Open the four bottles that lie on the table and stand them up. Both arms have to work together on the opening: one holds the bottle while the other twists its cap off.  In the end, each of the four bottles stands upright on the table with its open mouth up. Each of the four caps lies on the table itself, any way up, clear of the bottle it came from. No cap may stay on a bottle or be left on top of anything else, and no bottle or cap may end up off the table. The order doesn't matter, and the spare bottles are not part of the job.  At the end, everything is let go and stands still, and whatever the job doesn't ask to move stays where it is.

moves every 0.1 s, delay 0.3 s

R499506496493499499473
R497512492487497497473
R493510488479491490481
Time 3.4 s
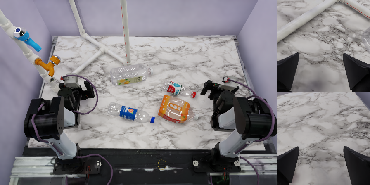C561 R598719385518515597598508480089 L431723386504524597599485500089

R490505487474484484500
R485503487469475478500
R481506486465467475500
R477515481461460474500
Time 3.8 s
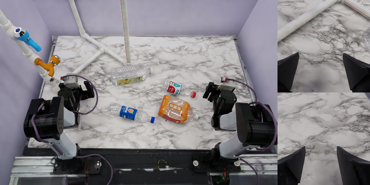C561 R597722382516526595599502483063 L431723386504524597599485500089

R475520476460455475500
R473518474462450479500
R472515474466447484500
R471516475469443490500
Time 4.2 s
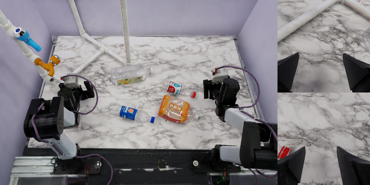C561 R592719381498549587597479514063 L431723386504524597599485500089

R470516473472442496500
R471515476477443504500
R471512479481445511500
R479510487486460513500
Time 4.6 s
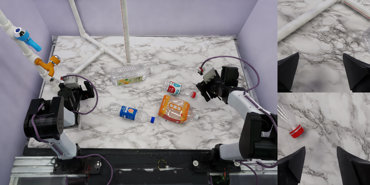C561 R586722379472575560574476563063 L431723386504524597599485500089

R486507493490473512500
R490500493495485509500
R493495494497492507500
R494492495499496506500
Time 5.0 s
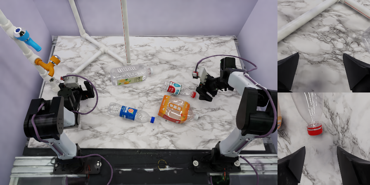C561 R581728377449582526538494592063 L431723386504524597599485500089

R495492497499498505500
R496492498499499505500
R497492498499499504500
R497493499499500504500
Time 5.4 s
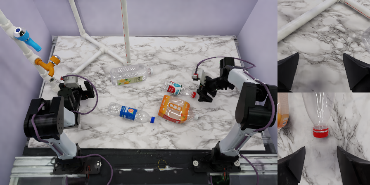C561 R579730376443580519529498596063 L431723386504524597599485500089

R498496500
R498498499
hold
hold
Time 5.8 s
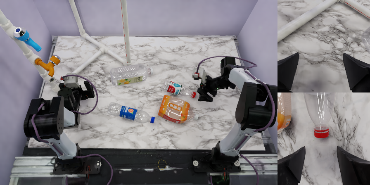C561 R579728376441579519529499596063 L431723386504524597599485500089

hold
hold
R498506506501501499500
R495512510503502499500
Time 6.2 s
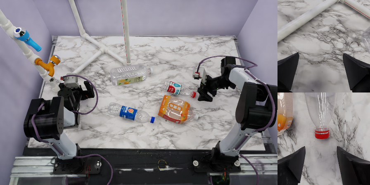C561 R578728375440578519529499596063 L431723386504524597599485500089

R489521510
R484528509501501499500
R481529501
R484525497497499499500
R491516496
R496511497
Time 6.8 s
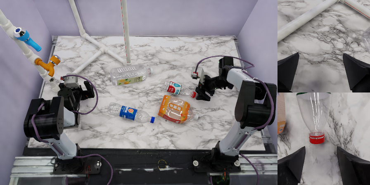C561 R575732378440577520529498596063 L431723386504524597599485500089

R497509496
R497509495
R497509494
R497509494
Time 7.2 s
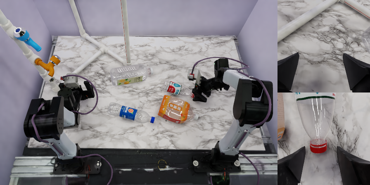C561 R574734379439577520529498596063 L431724386504524597599485500089

R497508494498500499460
R499506497499500498460
R501503500499501498460
R502503500499500498470
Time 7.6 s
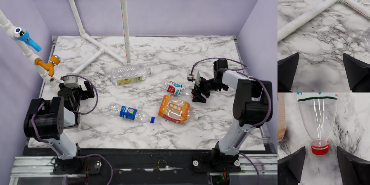C561 R573736377439577519529499596052 L431724386504524597599485500089

R502503498498500499470 L500502499
R502503496498500499470 L500504498498500500500
R501494492495501500490 L501501497497501501491
R499486488492503501490 L502498496496502502491
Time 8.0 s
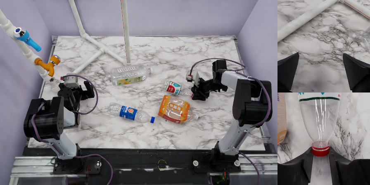C561 R572736377439577519529499596031 L431724386504524597599485500089

R490464482484509506490 L513482495500508510493
R480443480477516512490 L523465495505514517500
R463423481466524519490 L543455493513523526500
R448410483459531525490 L557455489517530532500
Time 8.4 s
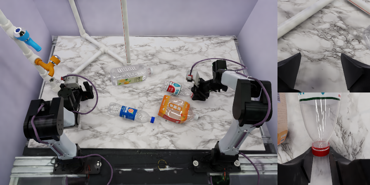C561 R572735375439578516531505595031 L431724385504527596599486500081

R438409481452533528490 L566464485520532535500
R435413476446534529490 L568471481521532536500
R436419475441532527490 L569471481526531535500
R437425477438530526490 L569464482531531534500
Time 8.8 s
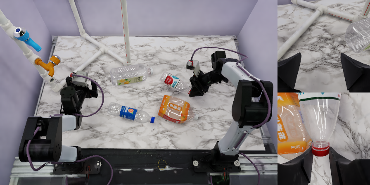C561 R564720374433574510547532582031 L444709384520515597597509479080

R439430480435527523490 L569461481537530531500
R440432482434524521490 L570461480540529528500
R443435485436520518490 L569468479540527524500
R445438486438517515490 L568476478538525521500
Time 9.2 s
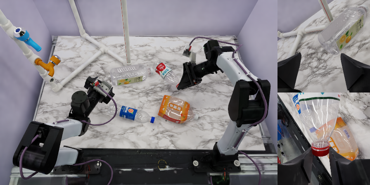C561 R546700369420561498555574539031 L466703378548507588577545455080

R457450488453511512490 L552485483529519515500
R468461490467506509490 L539488488521514509500
R483470495482504508490 L521484496515508503500
R491475499491502507490 L513482500511505499500
